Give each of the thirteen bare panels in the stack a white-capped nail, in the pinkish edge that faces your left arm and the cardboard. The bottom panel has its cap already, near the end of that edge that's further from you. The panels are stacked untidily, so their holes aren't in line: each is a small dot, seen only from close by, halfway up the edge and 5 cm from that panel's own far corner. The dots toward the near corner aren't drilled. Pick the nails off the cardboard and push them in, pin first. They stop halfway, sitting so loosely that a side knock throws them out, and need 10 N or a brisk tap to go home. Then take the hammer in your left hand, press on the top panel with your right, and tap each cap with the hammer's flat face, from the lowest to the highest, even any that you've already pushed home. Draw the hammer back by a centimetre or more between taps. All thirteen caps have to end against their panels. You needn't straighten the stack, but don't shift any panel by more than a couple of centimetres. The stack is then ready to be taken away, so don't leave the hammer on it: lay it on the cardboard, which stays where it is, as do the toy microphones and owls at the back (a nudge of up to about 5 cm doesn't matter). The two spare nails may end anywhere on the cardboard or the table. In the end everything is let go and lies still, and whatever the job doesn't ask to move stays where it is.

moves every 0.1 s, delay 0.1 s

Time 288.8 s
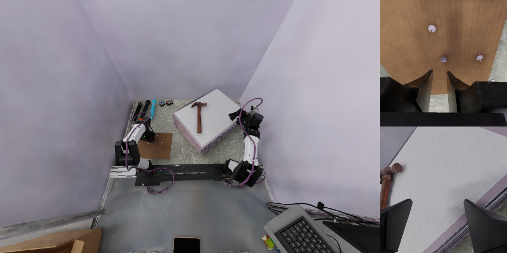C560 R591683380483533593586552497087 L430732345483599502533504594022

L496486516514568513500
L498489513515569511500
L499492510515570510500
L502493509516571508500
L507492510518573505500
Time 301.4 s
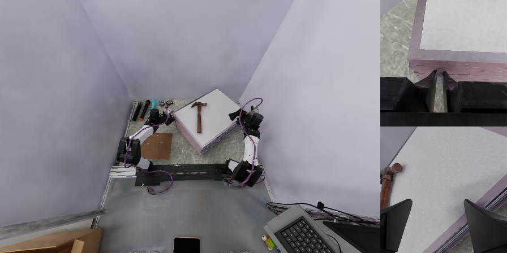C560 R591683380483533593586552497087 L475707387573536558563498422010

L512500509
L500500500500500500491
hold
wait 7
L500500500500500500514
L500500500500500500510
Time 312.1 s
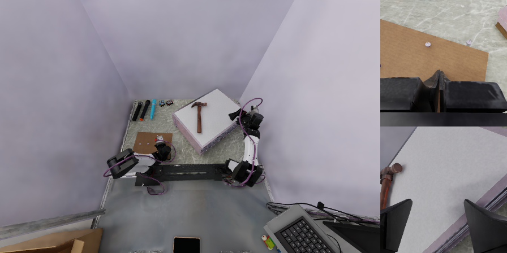C560 R591683380483533593586552497087 L447735350475528593596495528000

L508508497468518500500
L507510496463520500500
L506509494459522499500
L506509493456524498500
L504507493452525498500
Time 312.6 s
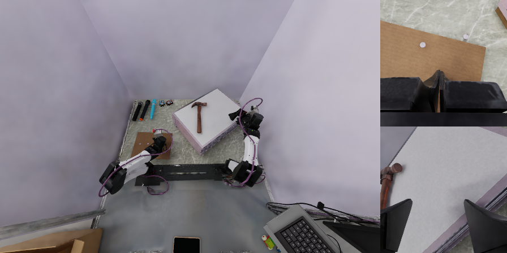C560 R591683380483533593586552497087 L445734353488559580599497517000

L502505493449525498500
L500504493447524499500
L499501491447523500500
L498501488448522501500
L497500485448520503500
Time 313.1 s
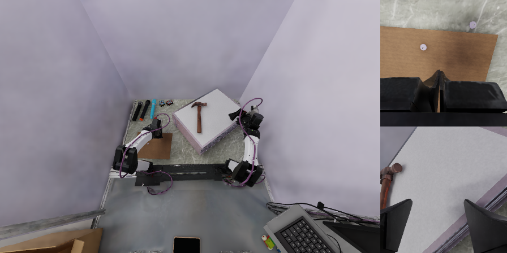C560 R591683380483533593586552497087 L443734359499594535600502497000

L495498483449519505500
L493495482449518507500
L493495483451516507500
L493494483453514508500
L495501484465510506500
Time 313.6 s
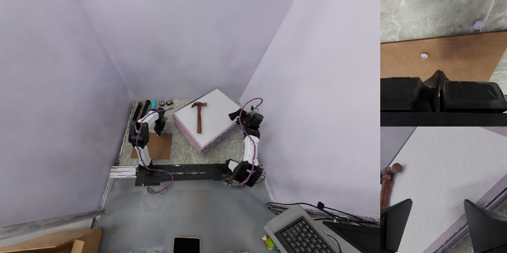C560 R591683380483533593586552497087 L441738363494599484597502476000

L497507485476506504500
L498507481485504503500
L498506484489503502500
L499506486491502502500
L498508486492502502500
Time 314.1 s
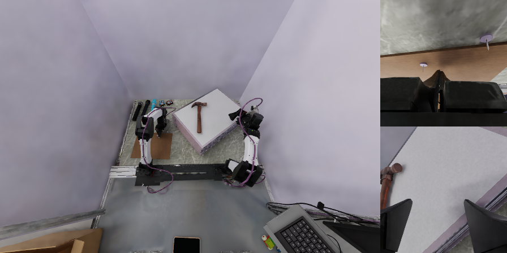C560 R591683380483533593586552497087 L441742362491595469596500472000

L499507485492501502500
L499505485492501502500
L499502488493501502500
L500501489493501502500
L500500489493501502500
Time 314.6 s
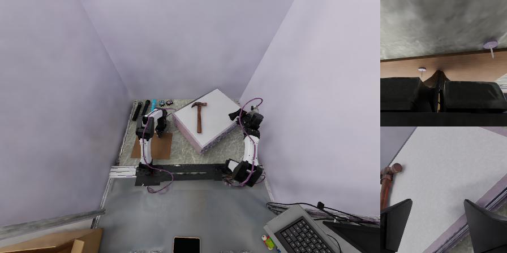C560 R591683380483533593586552497087 L440744361490594467596500472000

L500500489493501502500
L499499489494501502500
L499499489494501501500
L499499491495501501500
L500499493496501501500
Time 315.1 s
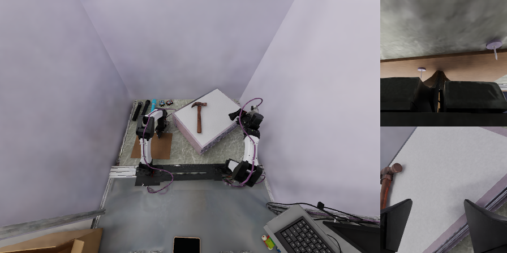C560 R591683380483533593586552497087 L440744359489593464596500472000

L500499495
L501499497
hold
hold
hold
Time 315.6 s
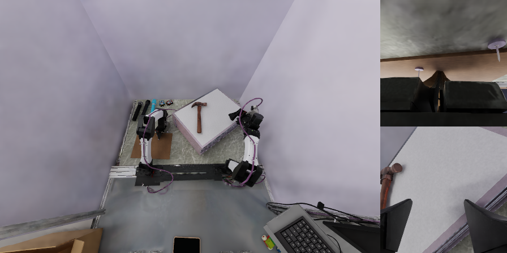C560 R591683380483533593586552497087 L440744358488592462596500471000

hold
L500498500500500500528
L500499500500500499528
L500499501500500499522
hold
hold
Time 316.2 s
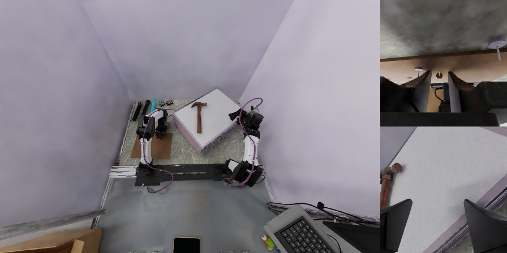C560 R591683380483533593586552497087 L440744358488592462596500471028

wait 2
L500493500
L500488500
L502482509506500499500
L505478521513500497500
L506474529527500493500
L507471533540500489500
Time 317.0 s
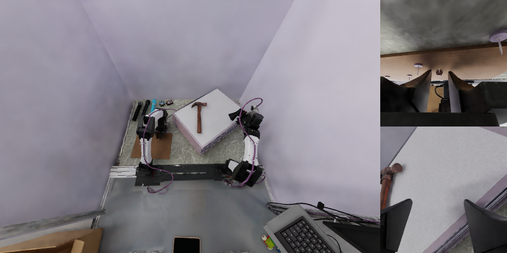C560 R591683380483533593586552497087 L440742358489592463595500470028

L505471526548500486495
L505474520551501484495
L504479520552501484495
L503481523553501483500
L504479525555501483500
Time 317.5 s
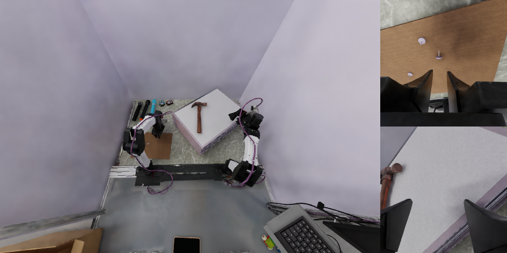C560 R591683380483533593586552497087 L440733354503599511595501469023

L505475526556501482500
L504475524556501483500
L502474522555501485500
L502486524544500489500
L502496527533500493500
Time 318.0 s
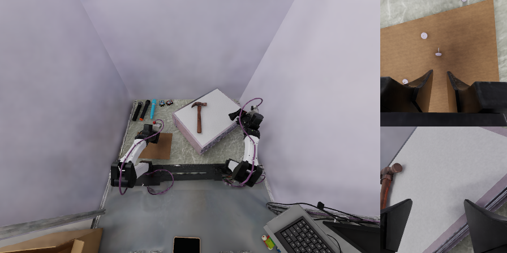C560 R591683380483533593586552497087 L438733349517579558596500472023

L504504529521501495500
L504510526513501497500
L504505522510501497500
L504499522510501498500
L504492521511501498500
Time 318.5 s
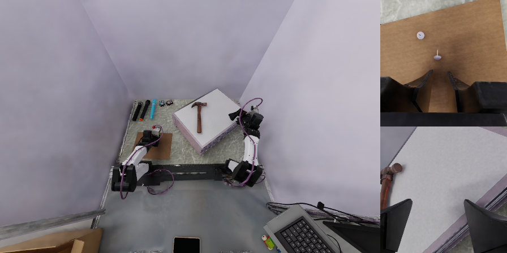C560 R591683380483533593586552497087 L438742349519577561596499471023

L503489521511500498500
L503488519511500498500
L503488519510500498500
L503488518510500498500
L503488518510500498500
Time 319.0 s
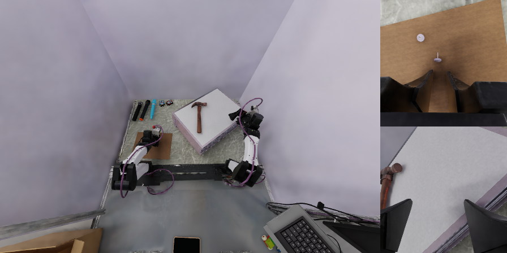C560 R591683380483533593586552497087 L438742351519576562596500471023

L503488517509500498500
L503490514508500498500
L502492511506500499500
L501494508504500499500
L501497504
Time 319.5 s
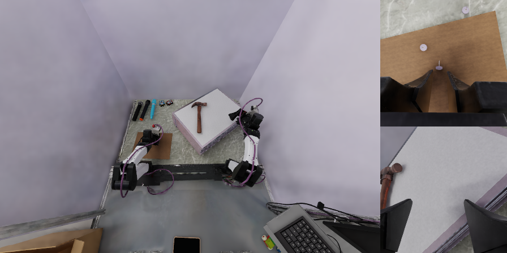C560 R591683380483533593586552497087 L439739354520571568596501471023

L500499502
hold
hold
hold
hold
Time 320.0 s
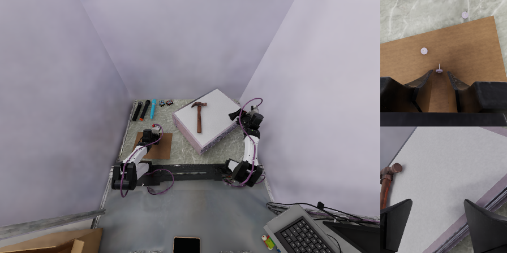C560 R591683380483533593586552497087 L439739355520570568596500471023

L499504500
L499509501
L499510501
L499510502
L499504502
L499501503
hold
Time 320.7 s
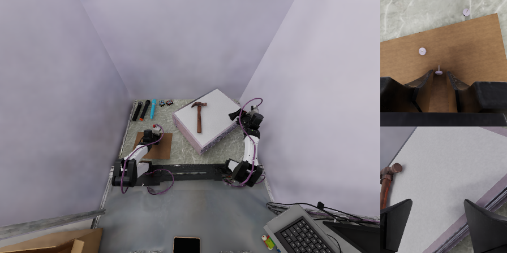C560 R591683380483533593586552497087 L439742356521571568596500471023

hold
hold
L499502499
L499501499
hold
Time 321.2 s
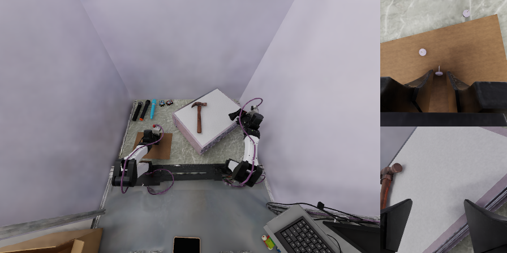C560 R591683380483533593586552497087 L439742356521570568596500471023

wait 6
L499500498
L499500498500500500494
L499500498500500500494
L499500498500500500488
L499500499500500500490
L499500499500500501491
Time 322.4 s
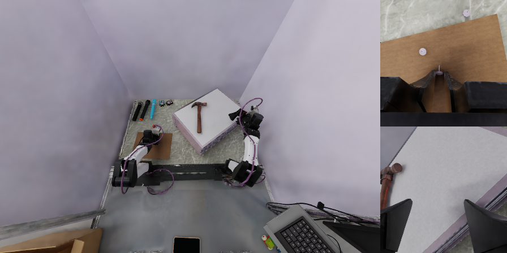C560 R591683380483533593586552497087 L439742355521570568596500471010

L499500499500500501494
L499500499500500501495
L499500500500500501495
L500493498499500501504
L500486497497500501500
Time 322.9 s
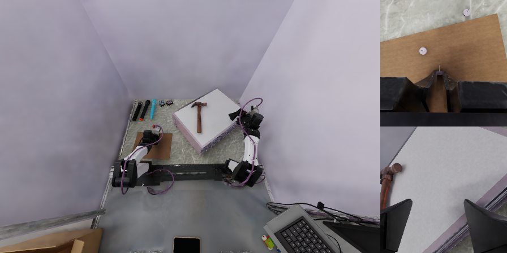C560 R591683380483533593586552497087 L439742355521570569596500471010

L508464504502506499500
L516442516508511497500
L535425533518522493500
L551421541523532490500
L562428542523539487500
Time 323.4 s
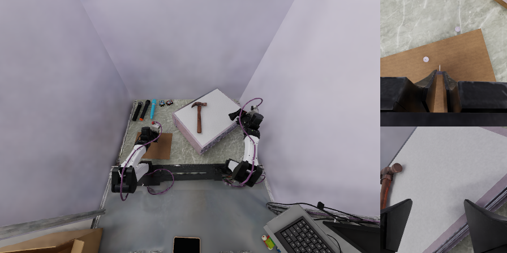C560 R591683380483533593586552497087 L443725360530562572592501461010

L568431542523543485500
L563435546522539485500
L559436548522534485500
L548451538517525488500
L538466527512518491500
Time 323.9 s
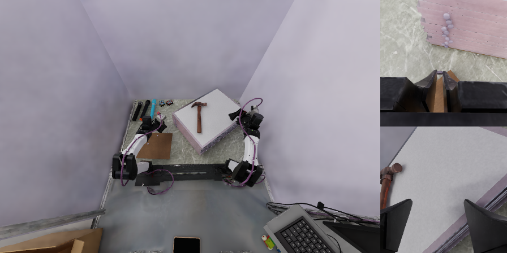C560 R591683380483533593586552497087 L462710376565544562570497429010

L531477519508512494500
L529481518507508496500
L526481519507506497500
L522481518507504497500
L516481517506502497500
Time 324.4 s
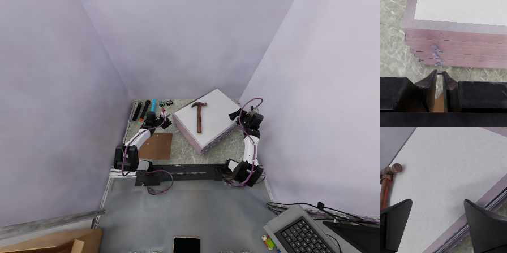C560 R591683380483533593586552497087 L470709379572541557563498422010

L512482516505500497500
L511482514505500497500
L510483513505500497500
L509483512505500497500
L508484512505501497500
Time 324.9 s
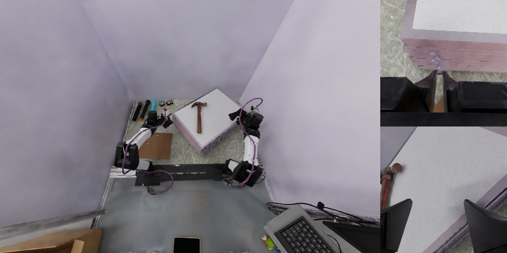C560 R591683380483533593586552497087 L472708381572540557563498422010

L507484511505501497500
L507484511504501497500
L507483510504501497500
L507485509504501498500
L506490505503501498500
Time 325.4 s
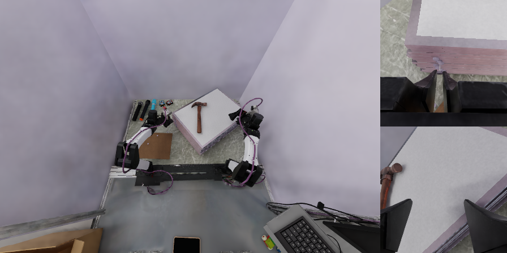C560 R591683380483533593586552497087 L472705383572537558563500422010

L503496501
hold
L500502499
L500502498
L500501499
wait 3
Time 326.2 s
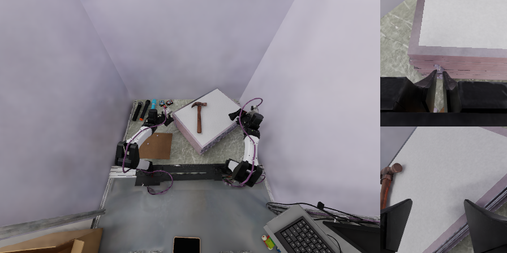C560 R591683380483533593586552497087 L474704384573536558562500422010

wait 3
L501502500
L502502501
L502502501
L502502501
L502500501
L502499501
L502499501
L502499501
L501499501
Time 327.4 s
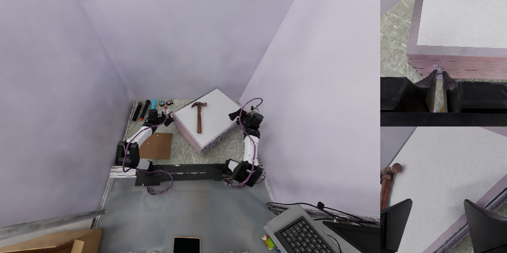C560 R591683380483533593586552497087 L474705384573536557562499422010

L500499502
L499499502
L499499502
L499499502
L499499501
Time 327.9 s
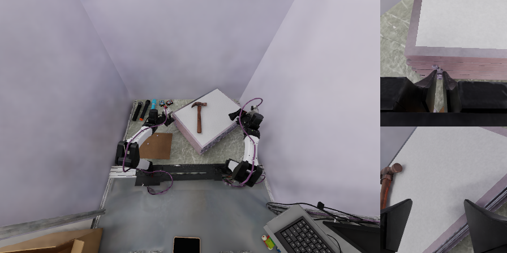C560 R591683380483533593586552497087 L474705384573536558562499421010

hold
hold
hold
L500499501
hold
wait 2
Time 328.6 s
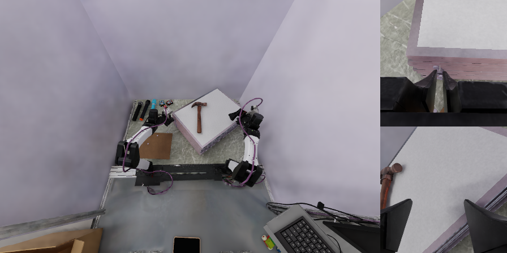C560 R591683380483533593586552497087 L474704384573536558562500422010

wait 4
L502500502
L505500503
L504500503
L503500501
hold
hold
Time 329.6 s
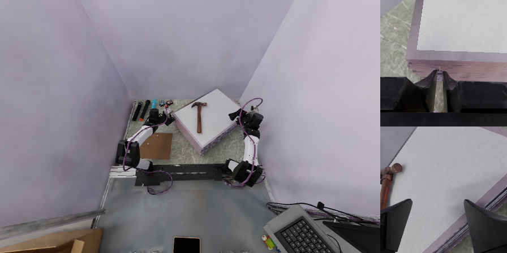C560 R591683380483533593586552497087 L475705385573536558562500422010

hold
L505499503500500500490
L509500506
L511500508
L512500509
L512500508
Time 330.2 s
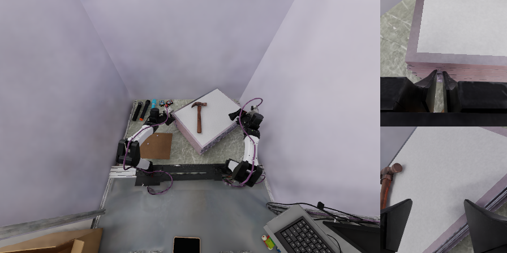C560 R591683380483533593586552497087 L477704386573537558563498422010

L509500506
L508500505
L508500505
L508500505
L508500505
L508500505
L508500505
L508500505
L508500505
L508500505
L508500505
L508500505503501500491
L506500504503501500514
L504500502503501500510
L505500502503501500509
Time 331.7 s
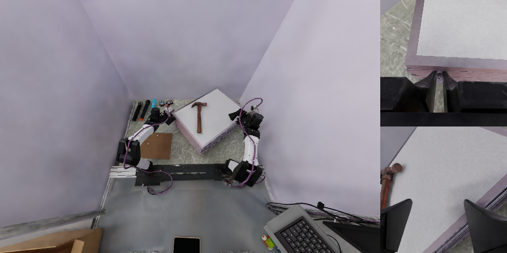C560 R591683380483533593586552497087 L476704387571538559564499423020

L507500499502503500500
L505499495502504500500
L503497492502505500500
L486487494506495498500
L469476496511485496500
L453488485511470495500
L442503477509458494500
L443522471506453493500
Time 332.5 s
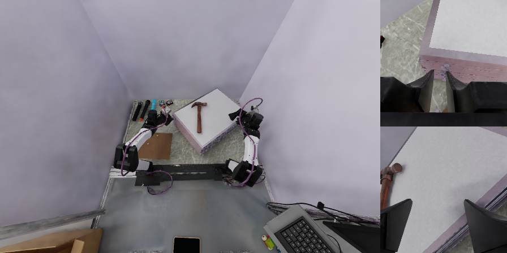C560 R591683380483533593586552497087 L467701383560530574577503437020

L446532472504451493500
L451529476506453493500
L452523478508453494500
L450516480510454494500
L450513479511454493500
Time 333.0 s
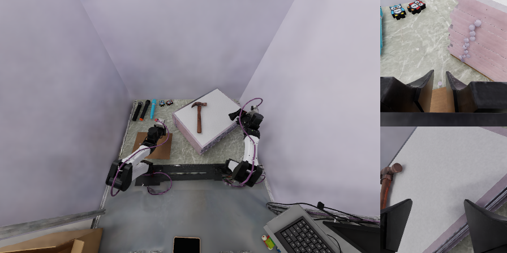C560 R591683380483533593586552497087 L454714371518525595598501481020

L450512478512454492500
L450512476512454491500
L457515478512459491500
L464519480511463491500
L472523488509474494500
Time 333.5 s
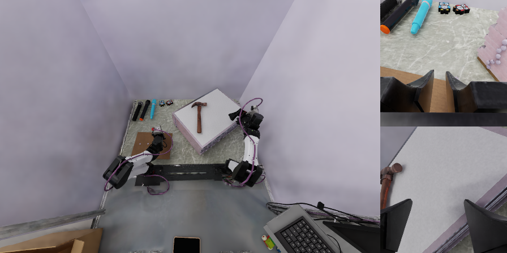C560 R591683380483533593586552497087 L444721365478515596597495524020

L477521496507483496500
L477523500503489499500
L477526501499492502500
L479525498497494503500
L482523495495496504500
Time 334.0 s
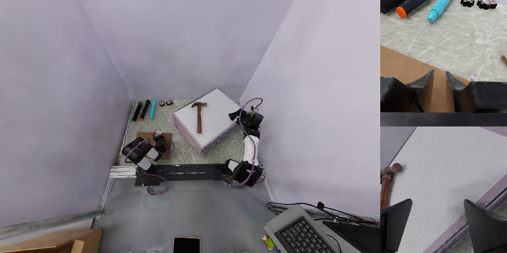C560 R591683380483533593586552497087 L438734365464517592593498537020

L488511495497498503500
L491504494
L492502494
L492504493498499503500
L492504493497499503500
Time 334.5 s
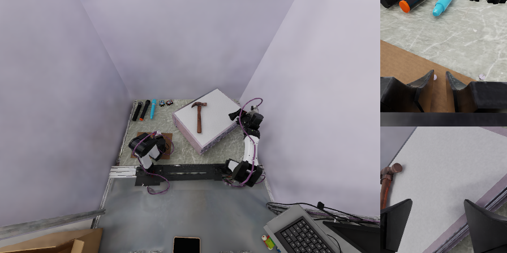C560 R591683380483533593586552497087 L437735365463517591592497538020

L492505493497499503500
L492505493497499503500
L493504494497499503500
L496502496
hold
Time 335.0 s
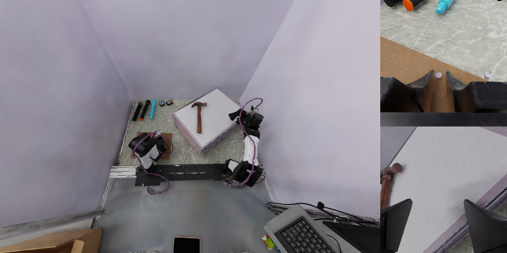C560 R591683380483533593586552497087 L435736364461518591592500539020

hold
hold
hold
hold
hold
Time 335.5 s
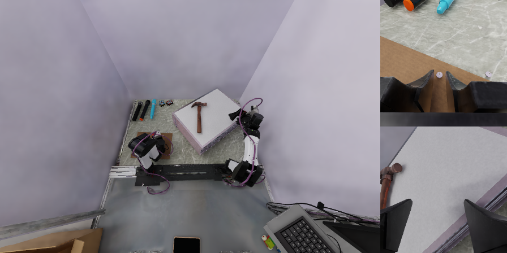C560 R591683380483533593586552497087 L435736364461518591592501539020

hold
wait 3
L498504503
L497509506
L497510507
L499508508
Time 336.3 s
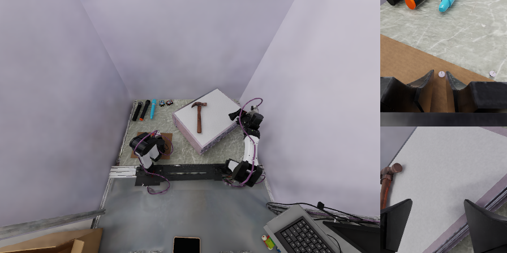C560 R591683380483533593586552497087 L433740363459520589591504541020

L504498509504502497500
L506496509504503497500
L506496508504503497500
L506498507503503498500
L505498506503502498500
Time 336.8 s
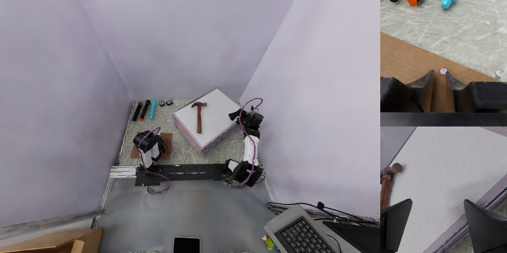C560 R591683380483533593586552497087 L433740364460519589591503541020

L505498506503502499500
L505499505502502499500
L504498505
L503497504
L502497503
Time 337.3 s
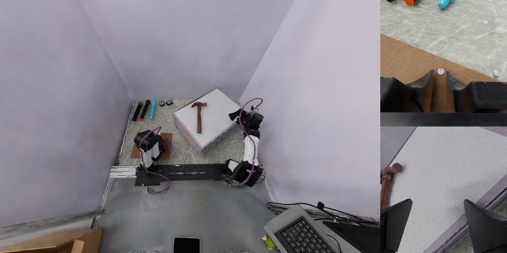C560 R591683380483533593586552497087 L434740365461519590592502539020

L501497502
L500497502
L500497501
L500498501
L500498501
L500498501
L501497501
L500497501
L501497501
L500497501
L500495502
L498493504
L499493504
L499493504
L501494502
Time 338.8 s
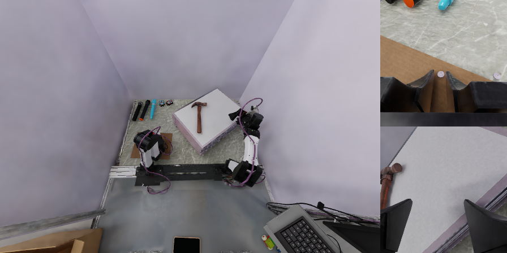C560 R591683380483533593586552497087 L433739366461519590592501540020

L501496501
L501497501
L501497501
L501498500
hold
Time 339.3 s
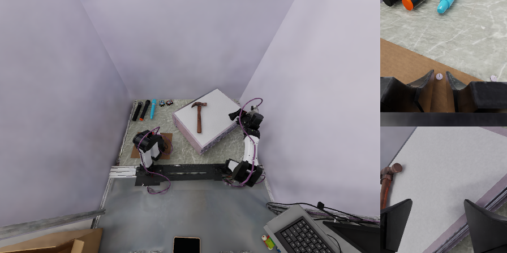C560 R591683380483533593586552497087 L434738366462517591592500539020

L500502499
L499504499
L499504499
L499505498
L499504498
L498507497
L498509496
L498509496
L498507496
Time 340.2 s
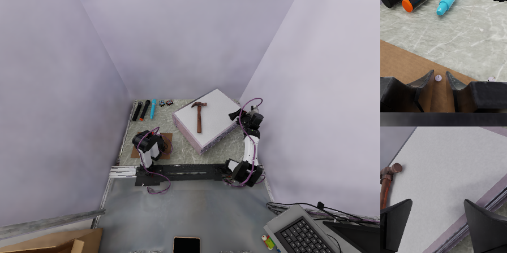C560 R591683380483533593586552497087 L434738366462517591592500539020

L498505497
L498505497
L498505497
L498505497
L498504497
L499503498
L499501498
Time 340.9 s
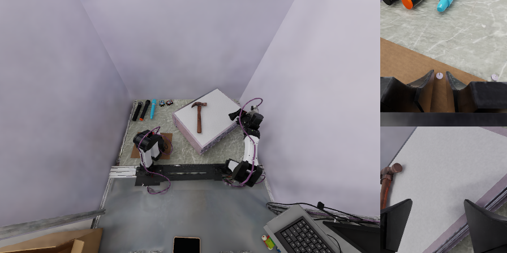C560 R591683380483533593586552497087 L434739366462519590592501539020

hold
hold
hold
L500498501
L500498501
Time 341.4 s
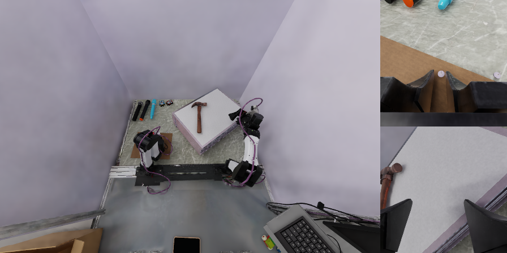C560 R591683380483533593586552497087 L433740365461519590592502539020

L500498501
L500498501
L501498501
L500498501
L501498502500500499500
L501498502499500498500
L501498503498500498500
L501500502495501498500
L500508500492501501500
L500515498490501503500
L501518497489501504500
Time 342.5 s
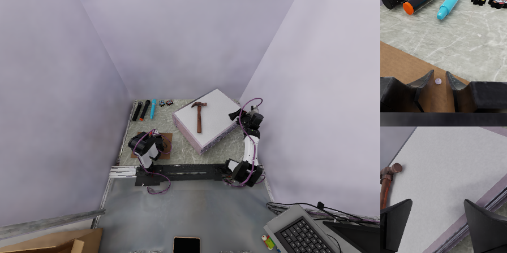C560 R591683380483533593586552497087 L433735367462517591592494539020

L501517497490501504500
L501515498491501504500
L500512498493501503500
L499510497494500503500
L499509496495500503500
